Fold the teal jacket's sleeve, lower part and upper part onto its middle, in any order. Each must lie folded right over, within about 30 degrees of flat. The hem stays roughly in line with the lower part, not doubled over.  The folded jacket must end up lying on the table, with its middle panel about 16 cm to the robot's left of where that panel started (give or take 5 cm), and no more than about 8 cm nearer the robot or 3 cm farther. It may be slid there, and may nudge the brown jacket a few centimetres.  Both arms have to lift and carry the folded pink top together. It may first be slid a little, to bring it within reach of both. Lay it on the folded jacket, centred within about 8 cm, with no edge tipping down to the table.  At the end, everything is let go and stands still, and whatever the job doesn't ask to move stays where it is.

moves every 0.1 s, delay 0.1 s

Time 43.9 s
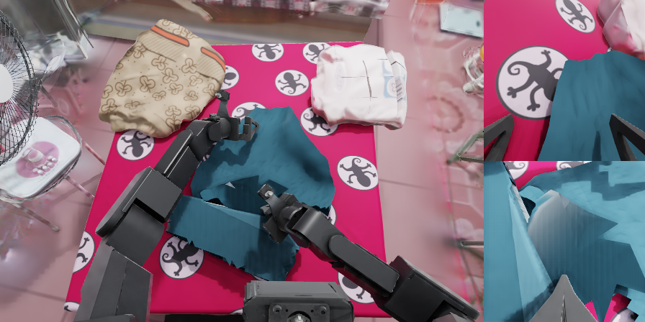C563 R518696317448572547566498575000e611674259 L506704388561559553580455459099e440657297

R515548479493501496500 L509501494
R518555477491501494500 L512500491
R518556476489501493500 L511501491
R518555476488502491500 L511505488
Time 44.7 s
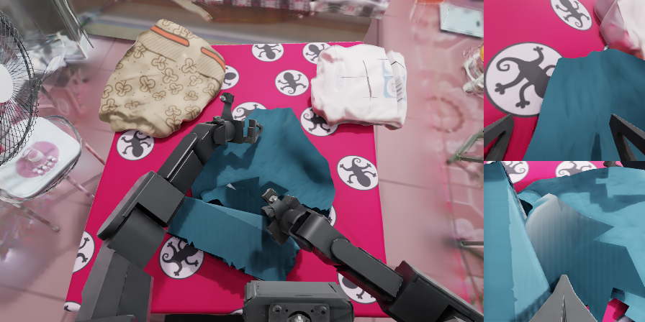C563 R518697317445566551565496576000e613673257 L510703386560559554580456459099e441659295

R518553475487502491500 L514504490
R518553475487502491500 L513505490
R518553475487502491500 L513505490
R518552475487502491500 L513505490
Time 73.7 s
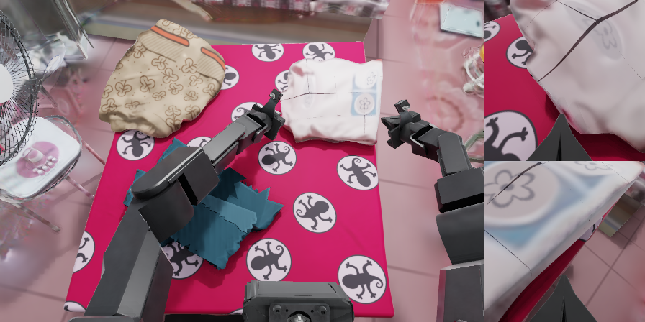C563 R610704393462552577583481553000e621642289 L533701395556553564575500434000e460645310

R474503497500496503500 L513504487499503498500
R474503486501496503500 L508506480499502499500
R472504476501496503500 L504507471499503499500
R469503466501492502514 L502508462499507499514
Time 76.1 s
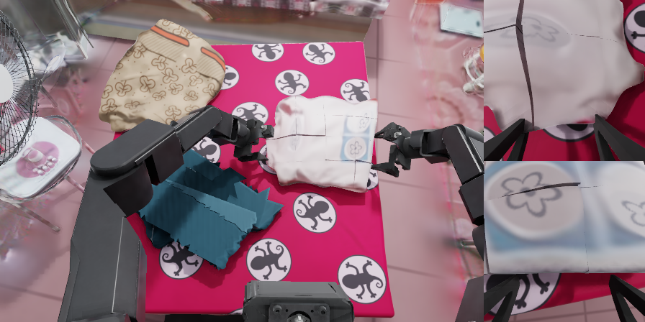C563 R598702363436571529524483596094e631633285 L523701365572570503487518402065e447628315

R479500502501497502500 L508501498
R478499501501497503500 L508501497
R478500500500496503500 L508501497
R479500500500496503500 L507501497
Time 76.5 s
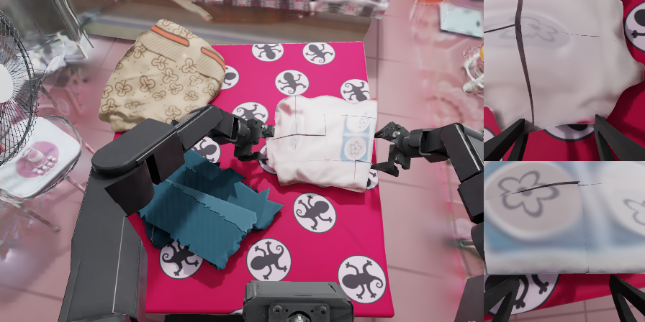C563 R598702363436572529524483596094e631632286 L523701365571570503487518402065e447627316

R481499501501497502500 L508501497
R482499502501497502500 L509500496
R482499501501497503500 L509500496
R483498501501497503500 L509500496
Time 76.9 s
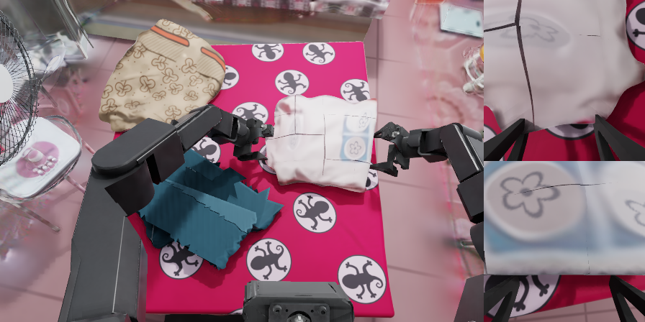C563 R597702363436572528523483596094e630632286 L523701365571570504487518402065e448627316

R483499501501497502500 L510500496
R483499501500498502500 L510500496
R483499501500497502500 L510500495
R483499501501497502500 L510500496
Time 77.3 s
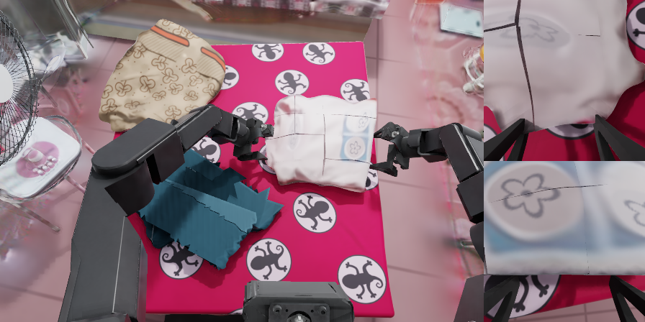C563 R597702363436571528523483596094e630632286 L523701366571571504487518402065e448627316

R484499501501498502500 L510500495
R483498501501498502500 L510500495
R483499500501497502500 L510500495
R483499500501497502500 L510500495
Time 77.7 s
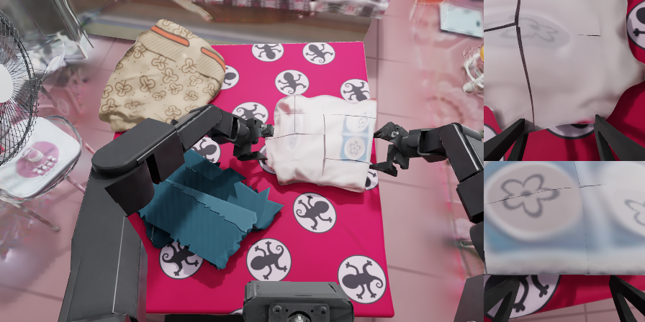C563 R597702363437572528524483596094e630632286 L523701366571571504487518402065e448627316

R483499500500497502500 L510500495
R492501503500496501500 L500500504500504500509
R501502506500495499500 L490500513500506502509
R503503508499498497500 L490505518501503504520
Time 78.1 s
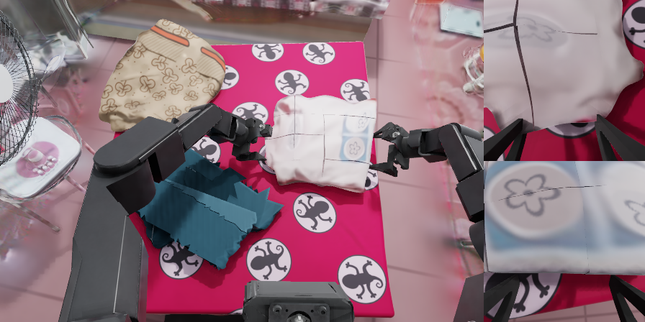C563 R597703364435571526520483597094e629632287 L522701366571570498481517403072e451626317

R504505505 L491511518501498502516
R503507501 L496515508499498501508
R502507500 L500515503
R496505500500500499500 L506509499
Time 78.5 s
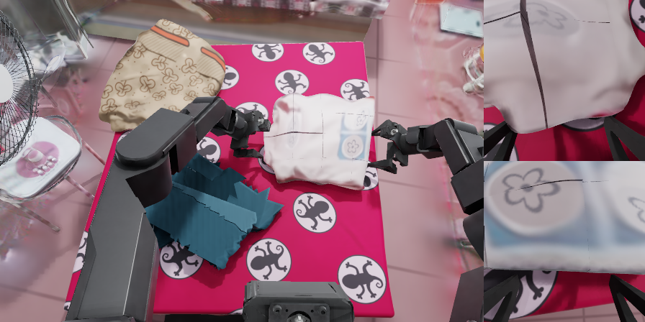C563 R597703365435572525519483597094e627630290 L521703371570571499480518404087e459624319

R492503500 L510506496
R492503499500499501500 L511503494
R489501499 L513502493499501496500
R488501500500498501500 L516501491499502495500
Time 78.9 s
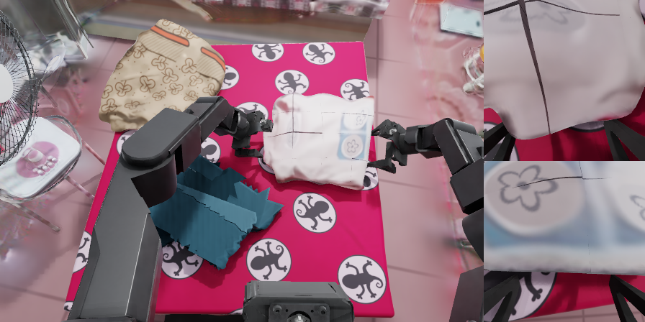C563 R596703366436572526520483597094e627630291 L522704372569573501481519404087e461624319

R485500500500498502500 L516501490498502496500
R483500500501497503500 L518501489498502496500
R481500499501497503500 L520500488498503496500
R480499499500497503500 L522499487498503495500
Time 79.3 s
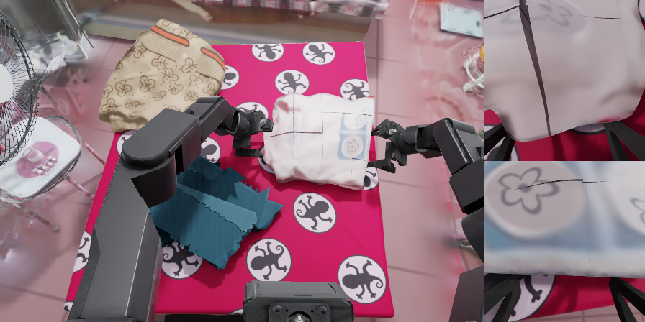C563 R596703366436572526520483597094e627631291 L522704372569572501481519404087e461624319

R479498500501496503500 L522499487498503496500
R480499499501496503500 L522499488498503496500
R480500499501496502500 L522499488498503495500
R480499500501497502500 L522499488498503495500
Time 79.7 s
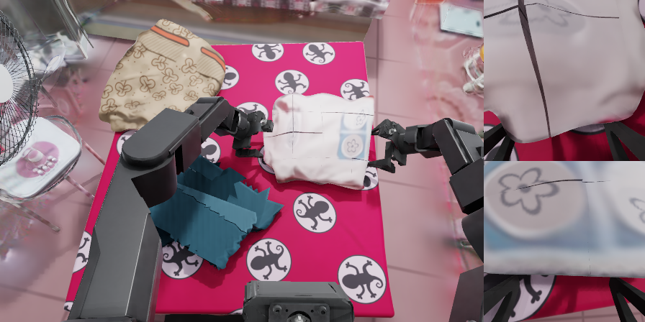C563 R596703366435572526520483597094e627631291 L522704371569573500481519404087e461624319

R480499500500496502500 L522499488498503495500
R480499499501496503500 L522499488498503496500
R481500499500497503500 L522499488498503496500
R480499499500497503500 L522499489498503495500
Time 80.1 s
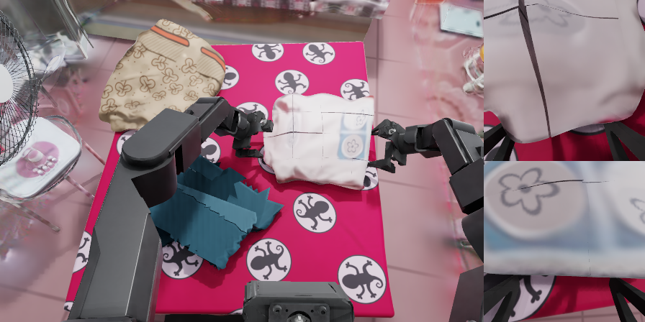C563 R596703366436572526519483597094e627631291 L522704371569572500481519404087e461624319

R480499500501497503500 L522499489498503495500
R480500499501497503500 L522499489499503496500
R480499500500497503500 L522499489499503496500
R480499499500496503500 L522499488498503496500
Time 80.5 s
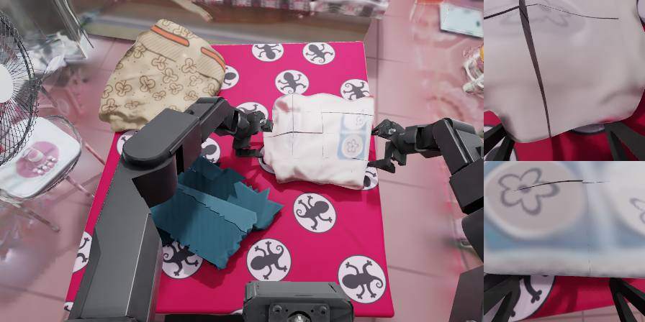C563 R596703366436572526519483597094e627631291 L522704371569572500481519404087e462624319

R481499500501496503500 L522499488498503496500
R481500499500497503500 L522499488499503496500
R481500500500497503500 L522498488499503496500
R481500499500497502500 L523498488498503495500
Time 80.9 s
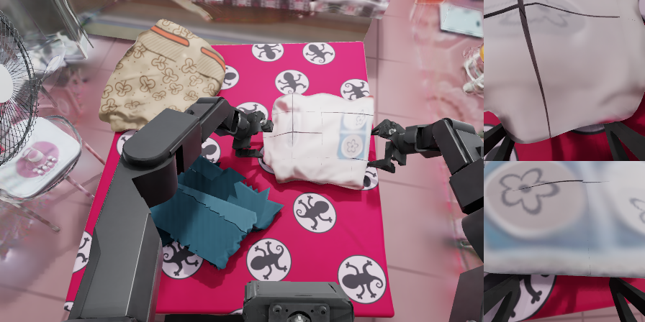C563 R596703366435571526519483597094e627631291 L522705372568573501481519404087e462624319

R481500500501497502500 L522498488498503495500
R480500500501497503500 L522498488498503495500
R480499499501496503500 L521498489498503495500
R480499500501496503500 L521499489498503495500
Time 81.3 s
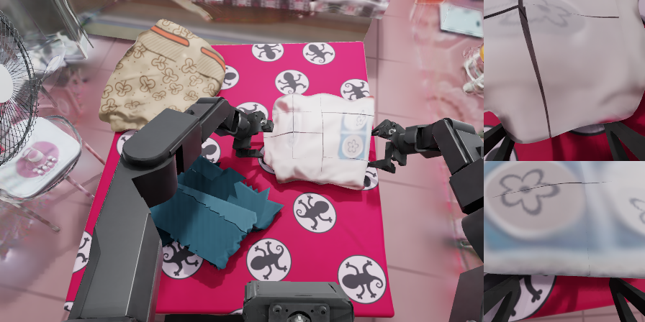C563 R596703366436572526519483597094e627631291 L522704371569572500481519404087e462624319

R480499500501497503500 L521499489498503496500
R481499499500497502500 L522499488498503496500
R480499500500497503500 L522499489499503496500
R480499500501496503500 L522499488499503496500
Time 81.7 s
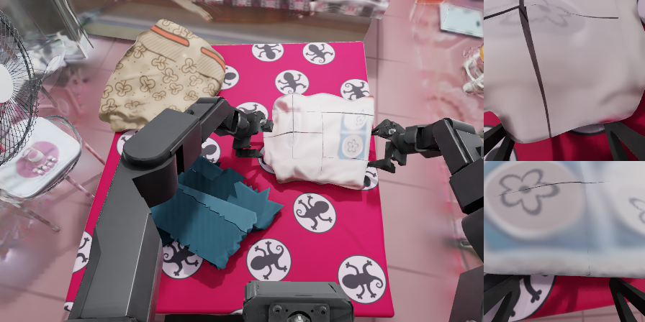C563 R596703366436572526519483597094e627631291 L522704371569572500481519404087e462624319

R480500499501496503500 L522499488498503496500
R481500499500497502500 L522498487498503495500
R481499500500497502500 L522498488498503495500
R480499500501497503500 L522498488498503495500
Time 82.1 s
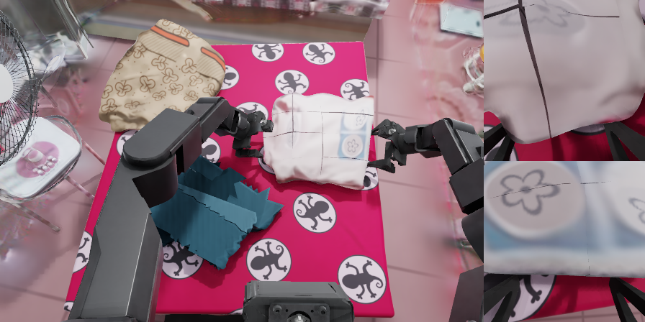C563 R596703366436572526519483597094e627631291 L522704372569573500481519404087e462624319

R481500499501496503500 L522498488498503495500
R480499499501496503500 L522498488498503496500
R480499500500497502500 L521498488498503496500
R481499500500497502500 L522498488498503495500
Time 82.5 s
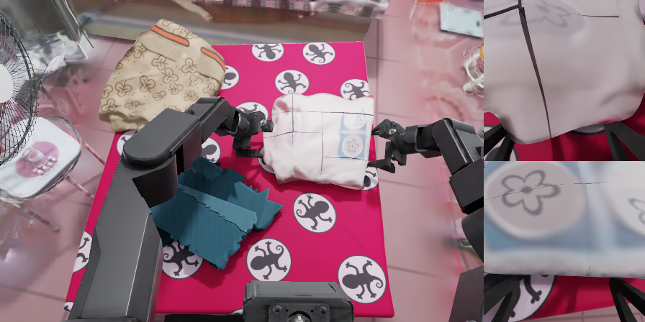C563 R596703366435572526519483597094e627631291 L522704371569573500481519404087e462624319

R480499499501496503500 L522498489498503495500
R481500499501496503500 L522498488498503495500
R481500499501497503500 L522498488499503496500
R481499500500497502500 L522498488499503496500
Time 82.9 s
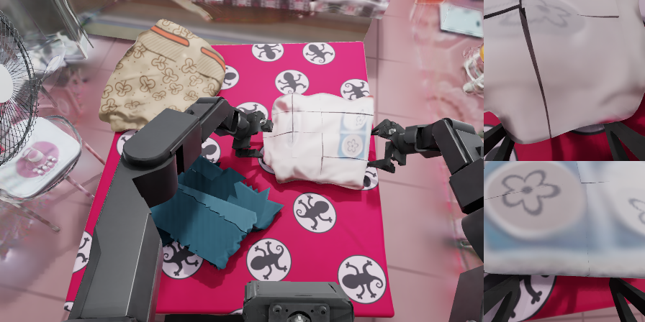C563 R596703366435572526519483597094e627631291 L522704371569573500481519404087e462624319

R481499499500497502500 L522498488498503495500
R481500500501497502500 L522498488498503495500
R480500499501496503500 L522498488498503495500
R480499499501496503500 L521498488498503495500
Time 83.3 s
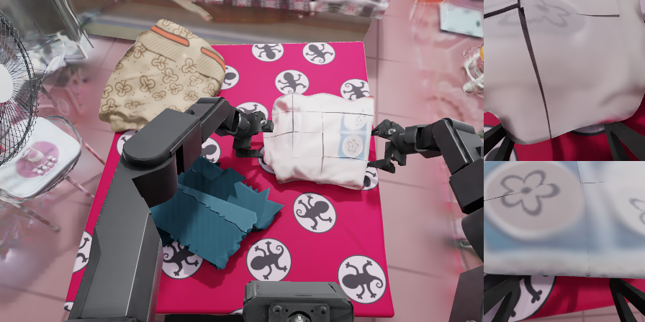C563 R596703366436572526519483597094e627631291 L522704371569573500481519404087e462624319

R481499499501496503500 L521498488498503495500
R480498500501497503500 L521498488498503495500
R481498500500497503500 L521498488498503495500
R480499500501496503500 L521498488498503495500
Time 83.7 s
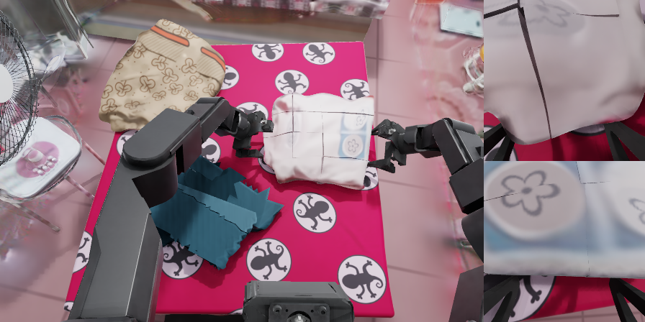C563 R596703366436572526520483597094e627631291 L522704371569573500481519404087e462624319

R481499499501496503500 L521498489498503495500
R481500499500497503500 L521498488498503495500
R481499500500497502500 L522498488498503496500
R481499500501497502500 L522498488498503496500
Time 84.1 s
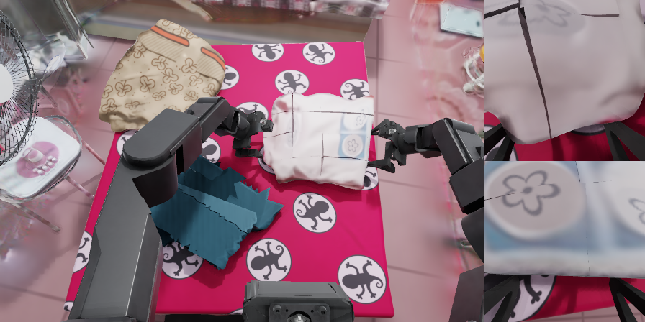C563 R596703366435572526519483597094e627631291 L522704371569572500481519404087e462624319

R481500499501497503500 L522498488498503495500
R481499499501497503500 L522498488498503495500
R481499499500497503500 L522498488498503495500
R481498499500496503500 L522497488498503495500
R481497500501496503500 L522496488498503496500
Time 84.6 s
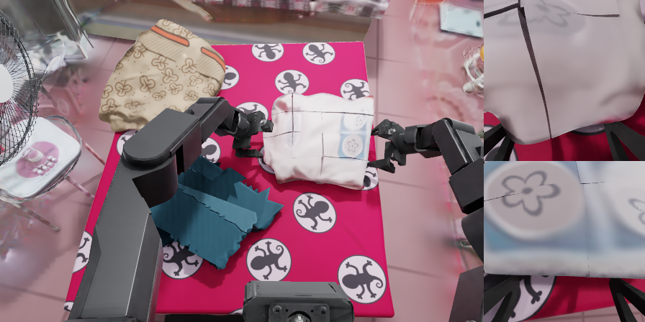C563 R596703366435572526519483597094e627631291 L522704371569572500481519404087e462624319

R481494499501497502500 L523492489498503495500
R481490500501497502500 L523487489499503495500
R480482500501496503500 L523480489499503495500
R480476501502497504500 L524473489499504493500
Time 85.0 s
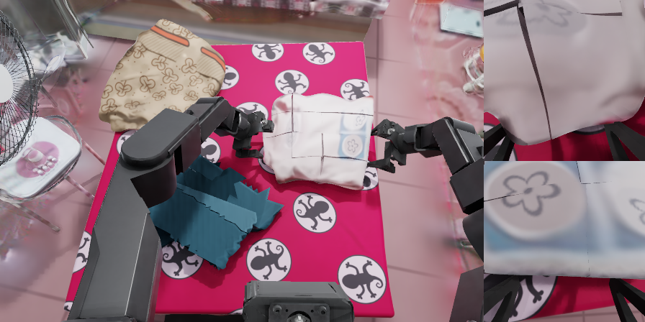C563 R595702365437574524519485597094e628630290 L522704370567574500481517403087e459623319

R482468503503497504500 L526463492500503492500
R482463503503497504500 L527456493500504493500
R483461504504496504500 L527453493500505492500
R482456507505496504500 L526453495501504493500
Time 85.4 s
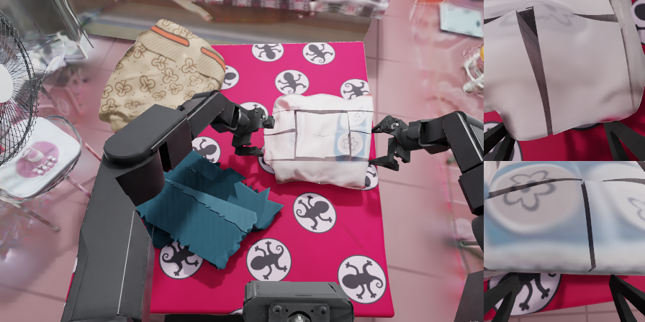C563 R595694364436573523519486597094e631629288 L522695369567574499481516403087e454620319

R483455507504497503500 L524454494501503493500
R486457506504497502500 L519457494501503494500
R494467503503499501500 L511466496500502496500
R500472502 L506471499
